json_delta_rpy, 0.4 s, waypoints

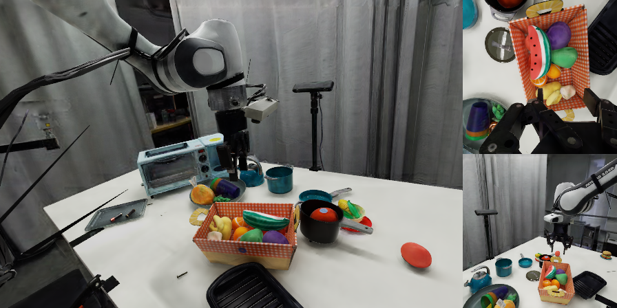R 551 -117 245, 0 0 -100, -96 -29 0, 61. Camera 174 -476 471, 67 67 -31, 66 -73 -15

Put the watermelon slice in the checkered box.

{"arm": {"position": {"x": -1.3, "y": -0.3, "z": -1.6}, "rotation": {"roll": 0.0, "pitch": -0.1, "yaw": -0.3}}}
